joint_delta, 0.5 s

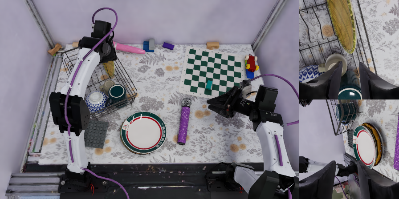R joints -15 61 43 -26 -59 45, 261 -210 220, 59 73 -35, -13 -35 -93, 36. L joints -12 117 118 -53 -9 -22, 504 214 203, 63 2 -77, 18 -98 12, 26. Camera -161 46 979, 50 -1 -87, -1 -100 1

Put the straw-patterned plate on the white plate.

R500500500500500500501 L502498491517527499501
